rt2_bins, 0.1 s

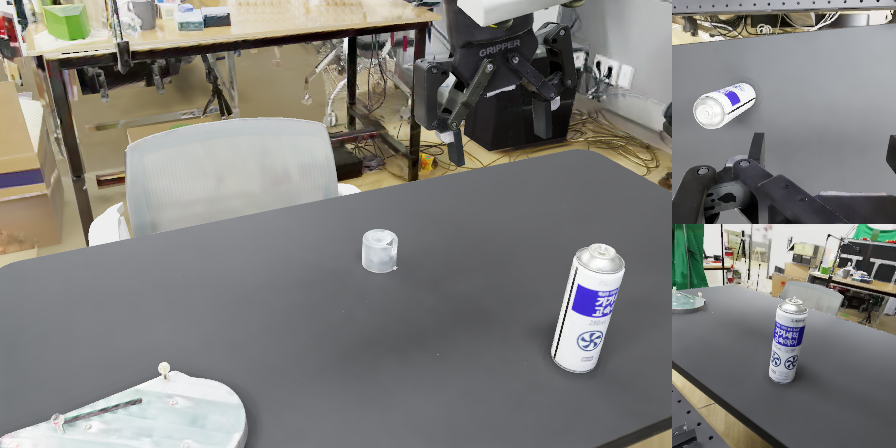R 314 84 357, -11 -19 -98, 2 98 -19, 88. Camera -148 406 605, 81 -27 -52, -32 -95 0

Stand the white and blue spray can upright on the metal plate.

0 130 119 123 130 127 123 0
